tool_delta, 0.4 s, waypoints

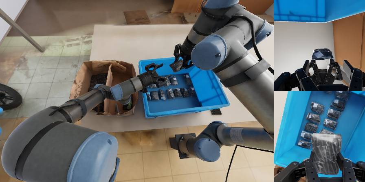R 257 452 357, 1 100 0, 47 0 -88, 48. L 185 459 324, 88 0 47, -47 0 88, 75. Camera 831, 4 92 39, 100 -4 0

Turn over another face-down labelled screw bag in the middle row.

R500500500500500500460 L497495549500500500499
